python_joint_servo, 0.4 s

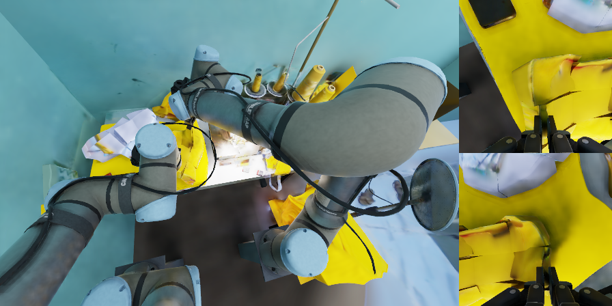R joints -59 -111 -96 -61 108 -29, 553 15 145, -11 30 -95, 84 -48 -25, 9. L joints -96 -73 -138 -46 95 -70, 354 99 149, 26 7 -96, 87 -44 20, 9. Camera 69 4 740, 46 -19 -86, -22 -97 10
right.servo_j([-1.037, -1.939, -1.677, -1.066, 1.886, -0.502])
right.gripper.move(0.009)
left.servo_j([-1.682, -1.267, -2.412, -0.804, 1.650, -1.225])
left.gripper.move(0.009)

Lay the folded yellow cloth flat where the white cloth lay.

right.servo_j([-1.040, -1.910, -1.643, -1.124, 1.886, -0.504])
right.gripper.move(0.000)
left.servo_j([-1.688, -1.250, -2.351, -0.881, 1.650, -1.224])
left.gripper.move(0.000)
